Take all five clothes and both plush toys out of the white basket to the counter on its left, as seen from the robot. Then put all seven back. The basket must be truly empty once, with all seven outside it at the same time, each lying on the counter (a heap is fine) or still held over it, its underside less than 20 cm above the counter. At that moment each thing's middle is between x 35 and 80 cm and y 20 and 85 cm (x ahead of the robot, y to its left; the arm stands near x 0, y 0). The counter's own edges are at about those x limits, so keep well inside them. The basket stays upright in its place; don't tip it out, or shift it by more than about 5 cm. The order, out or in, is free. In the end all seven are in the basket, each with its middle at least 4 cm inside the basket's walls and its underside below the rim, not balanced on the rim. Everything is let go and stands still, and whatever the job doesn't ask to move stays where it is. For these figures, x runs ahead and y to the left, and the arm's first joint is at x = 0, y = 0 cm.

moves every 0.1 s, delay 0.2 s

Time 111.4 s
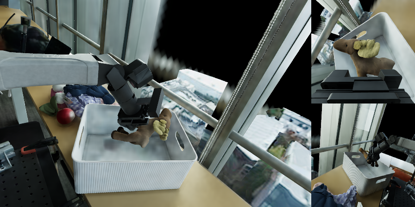C529 R504589369554579530491541409030

R500502500
R500513499498500503490
R499514499498500503490
R499514499498501503490
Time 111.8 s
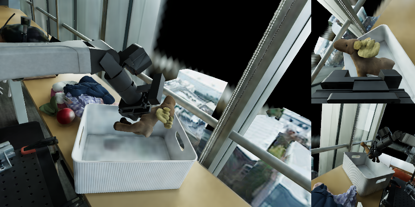C529 R505582369558575533494544411030

R499514499498501503490
R499514499498501503490
R499513499498500503490
R499513500498500503490
R499512500
R500511499
R499509499
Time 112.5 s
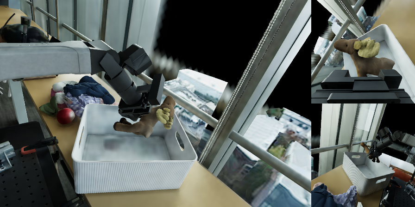C529 R504582369558575533494544410030

R499506500
R499502499
hold
hold
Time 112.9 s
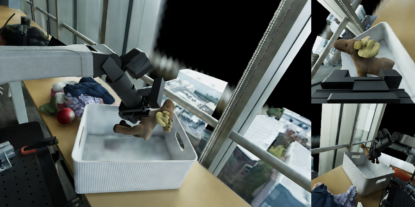C529 R505585369556576532493543410030

hold
hold
hold
hold
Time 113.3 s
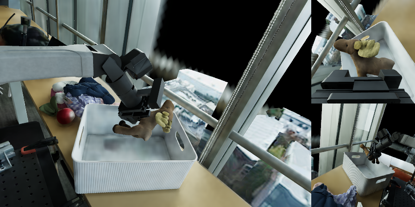C529 R504585369556577531493542410030

R501498500
R493495506500499499490
R484491511500497499490
R466483523500493499490
R448475533499489499490
R428468545499485498490
R417459549500483497490
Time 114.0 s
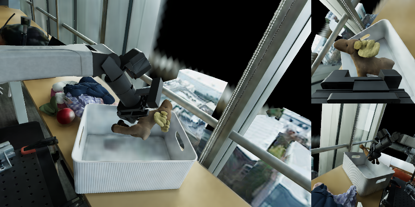C529 R499586373553578533496541409030

R414456546501483495490
R416459541501484495490
R419468538501485495490
R421479537500485496490
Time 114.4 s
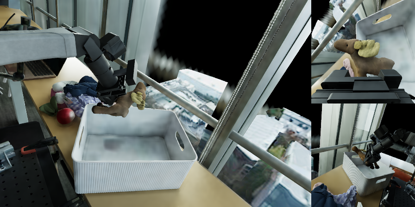C529 R472581392544579542517539409030

R421484537501485495490
R420486538502485495490
R425495539502487495490
R431502541503488495490
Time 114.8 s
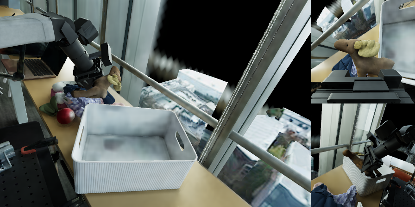C529 R445581406536580548536536414029

R451517537502492496490
R470532535500496497490
R488533528500500498490
R499527520500502498490
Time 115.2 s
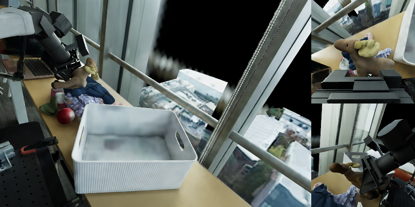C529 R422585416528580552551534421029

R503509514503503497490
R502494512505503497490
R503490511506503497490
R503490510506503497490
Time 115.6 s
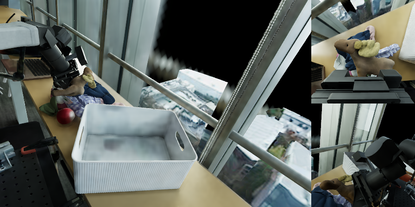C529 R422595418528583548551529419029

R503490510506503497490
R503490510506502498490
R501491509505502498490
R500493506504501499490
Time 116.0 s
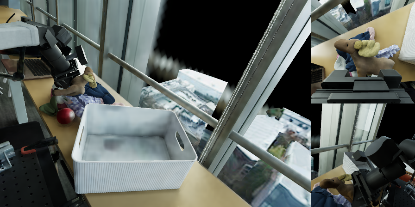C529 R422595419530582548550530419029

R499494504
R498495502
R498497500
R498497499
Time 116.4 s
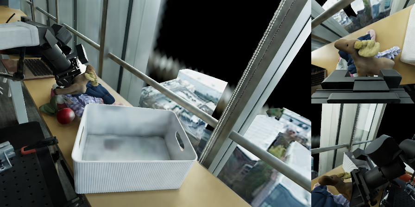C529 R423593421532580551549532419029

R499498499
R499498498
R499498498
R500498498
R499498498
R499498498
R499498498
R499498498
R500497499
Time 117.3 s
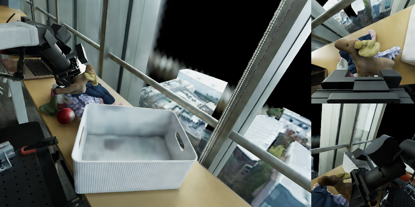C529 R423594421532580551549532419029

R500496500
R500495500
R500495500
R500496500
R505488497502500499490
R509480494503500497490
R523466487504501495490
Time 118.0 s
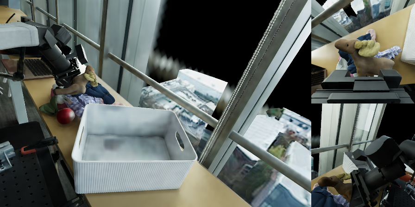C529 R423594420531580551549532419029

R535457480505502493490
R556457468503505490490
R573461459501508489490
R582477452496510489490
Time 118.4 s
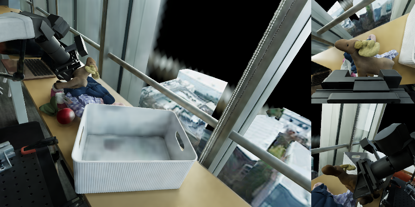C529 R429580417536574557550536421029

R584493449491511490490
R581508449488511492490
R579514449487511493490
R578513449489511492490
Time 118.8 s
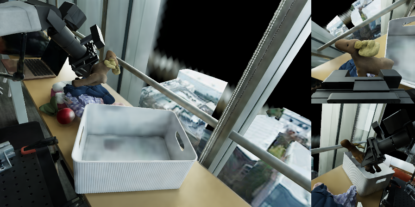C529 R455571403550569552542533415029

R579512449490511492490
R581511450491511491490
R583511453493511489490
R585511456494511488490
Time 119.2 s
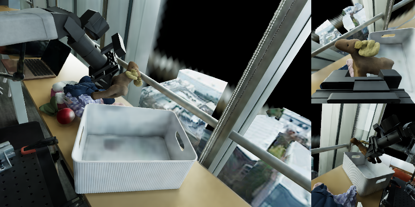C529 R479571387561569539531525408029

R586513459495510487490
R579521465494509488490
R573527470493508489490
R554544483491504496490
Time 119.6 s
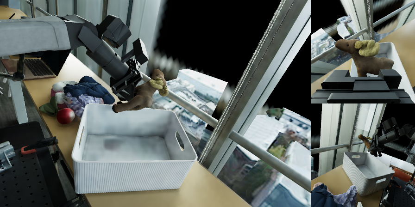C529 R500568373572562531523521405029

R539560492489502502490
R523582500487500510490
R513594503486499514490
R507593503487498514490
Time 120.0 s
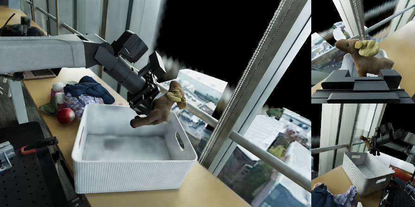C529 R514575366577559524518516403029

R503589502487498514490
R500587502488498514490
R498590502488498514490
R497589502489498513490
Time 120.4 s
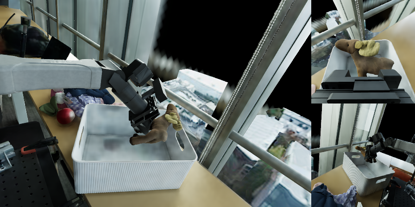C529 R516598367569570518517508402029

R495584503490497512490
R496568503493497509490
R497557502495497506490
R498544502496498504535
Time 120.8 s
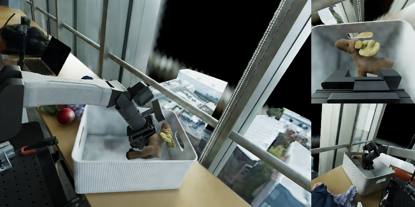C529 R515617367561578512517502401029

R499538502497498503535
R499533502497498503533
R498533500497498504512
R496535498496498505500
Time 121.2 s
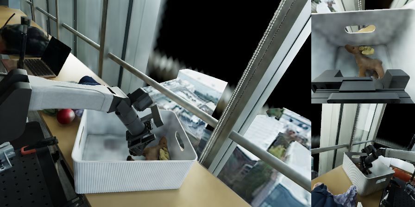C529 R516619368562577513517503402065

R494536497495498506500
R494536497495498506500
R494534497495498506500
R494529497496498505500
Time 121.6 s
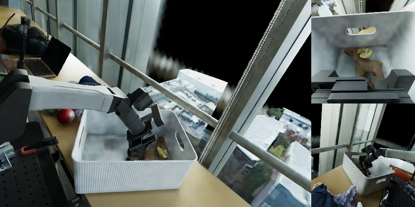C529 R516621369562577513517503402064

R495518498497499504500
R496511498498499503500
R497508498
R497506498
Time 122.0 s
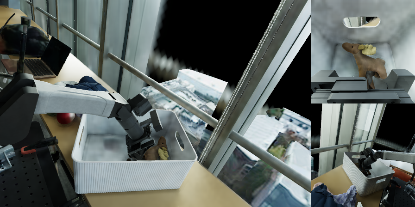C529 R515626368560579512519500402064

R498504497
R499498498
R501489499
R501489500
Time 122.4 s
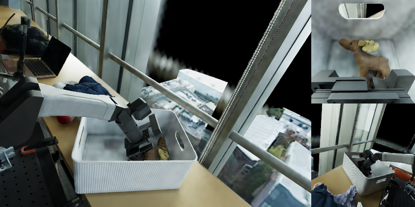C529 R514631368558581510519498402064

R502488500
R502488501
R503488502502500498500
R503489503502500498500
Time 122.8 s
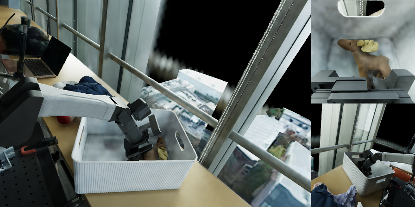C529 R514631367557582509519498402064

R503489503502500498500
R503489503502500497500
R503491502502501497500
R503492502502501498500
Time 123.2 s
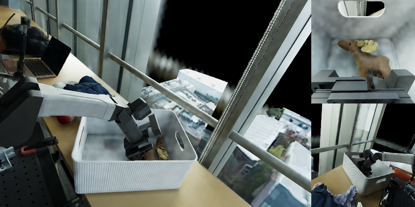C529 R513630367557582510519498402064

R503492501
R503492502
R498484501
R494478500501500498500
R485463498501499499500
R477453495500498500500
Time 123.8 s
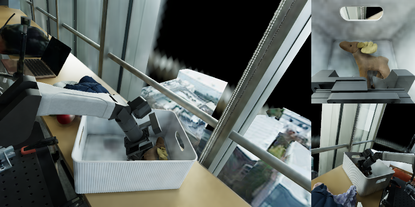C529 R514627368558581510519499402064

R474440495500496500500
R473433496499494501500
R477431498501492497500
R483429500503490494500
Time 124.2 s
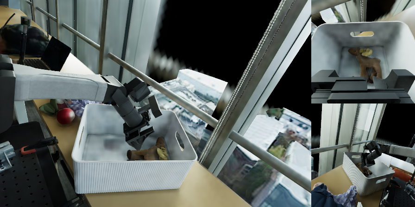C529 R511607367562577515520502402064

R474441508502487494500
R468451518501484495500
R450474534498478499500
R436492546494474503500
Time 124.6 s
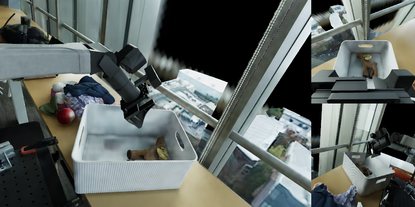C529 R506580368568568526530507405064

R426507552492471506500
R422517552490471507500
R424519549491471505505
R426516546494472502505
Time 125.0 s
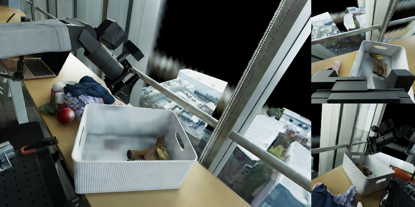C529 R485573386559568543555505417064

R427514545496472499506
R429511548499472497500
R432508554503472495500
R433509557504472495500
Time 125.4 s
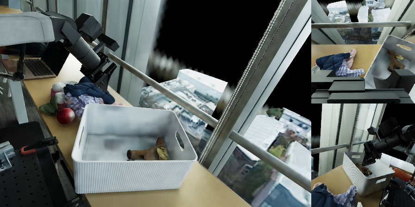C529 R459576400543571555577503436069

R437521554505473495500
R441533552505474495500
R455547542503479496505
R466549535503483496505
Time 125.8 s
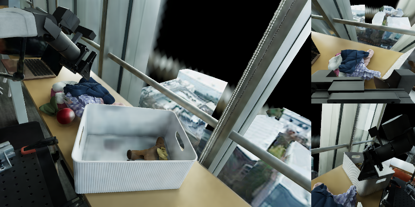C529 R439577414530566568590503457069

R481539528504488496500
R489533522504492497500
R497523517503495497500
R499519513502497498500
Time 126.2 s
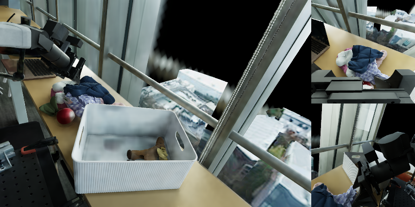C529 R427589422519564574596501474073

R498517509500497499500
R497520506
R497522504497498500500
R497523503497498500500
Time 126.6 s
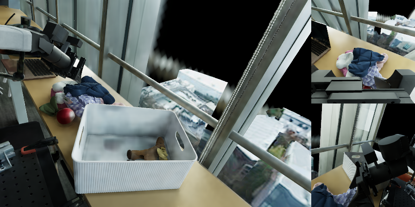C529 R427588424519560577597501475073

R497522503497498500500
R497519502497499500500
R499515503
R500511502
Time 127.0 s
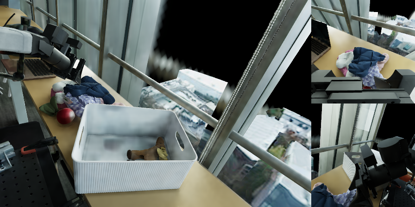C529 R427590424519561577597501476073

R501507500
R501502499
hold
R501499499
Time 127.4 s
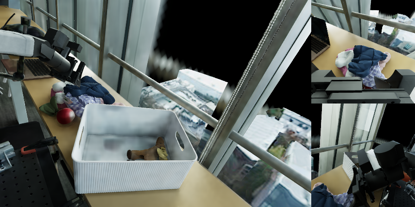C529 R426593425518562576597500477073

hold
R501499499
R501498500
R501498500
R501498500
R501497500
R501497500
R501498500
R501498500
R501498500
R501498500
R504498507500502500500
R508499515501504500500
R514501527502507499500
R519506533501511500500
R519513531500512500500
R517519525498512501500
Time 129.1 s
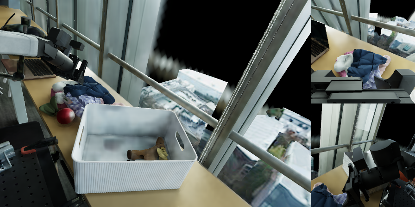C529 R429592432520559578597500475073

R512531516497510502500
R510540513497508502500
R506547508496506502500
R505546509498504501500
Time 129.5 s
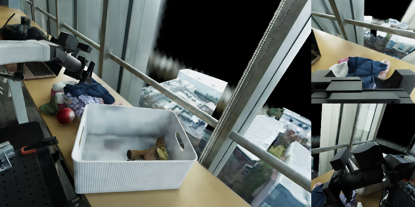C529 R434599442528558577594499466073

R504533509501503501500
R504526507501503501500
R503524505
R502525503499503501500
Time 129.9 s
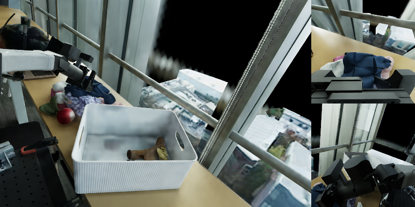C529 R435607444529558576594499465073

R501525501498502502460
R501524500498502502460
R500525499497502502460
R500524497496502502460
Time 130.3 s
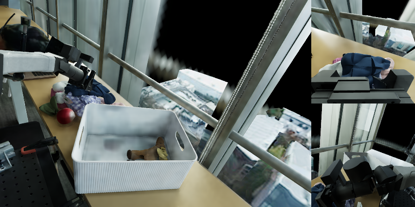C529 R436607445530556577594499465050

R501524497496502502473
R500525496496502502482
R499526495495501502489
R499524495495501502489
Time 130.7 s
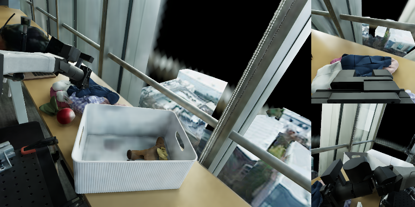C529 R436607446531555578593500464012

R499522495495500503489
R498520495495500503490
R498518495495500503490
R498515495496500502490
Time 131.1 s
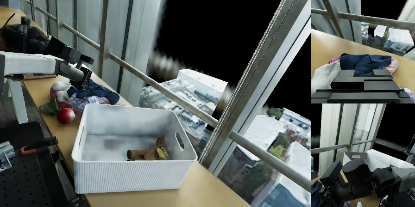C529 R436609446532555577593499463012

R497514495496500502490
R497514495496500502490
R497514495496500502490
R497514495496500502490
R497513495496500502490
R497505495496500502490
R497497495496499502490
R497479496499499501490
R497462496502499500490
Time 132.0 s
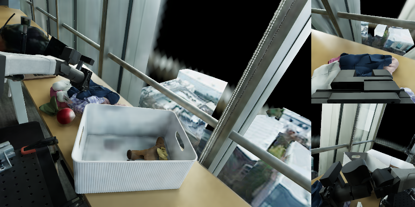C529 R437610446532556577593499462012

R497443495506499499490
R497425496510499498490
R497403494514499497490
R496381492518498496490
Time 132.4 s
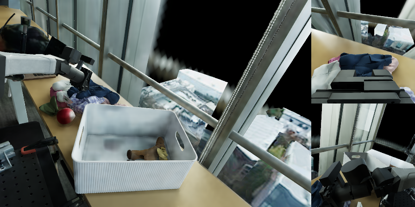C529 R437609445532557576592499462012

R495361489523497495490
R495347488527496494490
R496350488528496493490
R495359488527495493490
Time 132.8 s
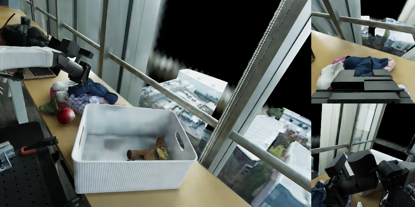C529 R435595443531553579593501463011

R495381490524496494490
R496397491521496494490
R499409492519497494490
R500413492518498494490
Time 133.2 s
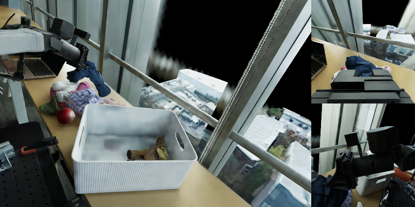C529 R434579442529545584594504466011

R500413492518498494490
R501412492519498494490
R501412492519498494490
R501412492519499494490
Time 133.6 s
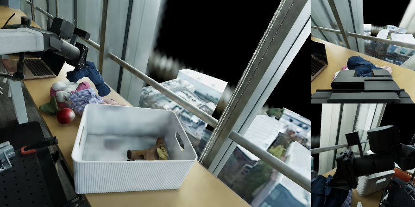C529 R433579442528545584594504466011

R501415492518499494490
R501424494517499494490
R501439496514499495490
R500461498509500497490
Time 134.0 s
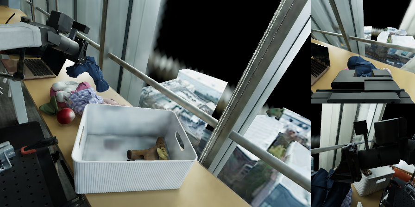C529 R433570441528540587594505467011

R500485501504500498490
R500506502
R500518502496500501490
R500519501495500501490
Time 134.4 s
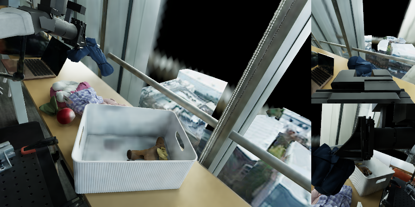C529 R434552440529526592595505468011

R499518501496500501490
R499518501496500501490
R499517501496500502490
R500510501
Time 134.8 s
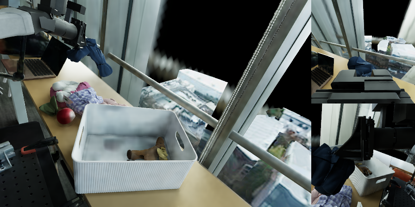C529 R434554440529527592595505469011

R500505501
R499505501
R500505501
R500505501
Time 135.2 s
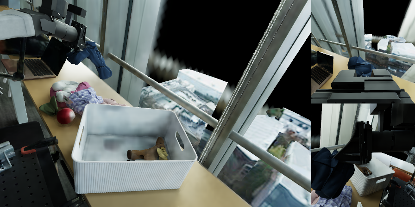C529 R434555440529528592595505468011

R500505501
R500504501
R500504501
R500502501
hold
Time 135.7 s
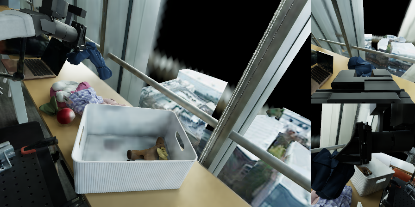C529 R434557440529529591595505468011

R500497501
R500495501
R500495500
R500497500
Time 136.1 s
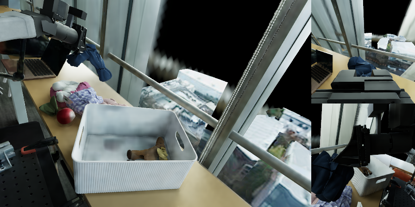C529 R434558440529530591595505468011

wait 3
R504495493500502500490
R508491485499503500490
R518482468498507501490
R527474451496510502490
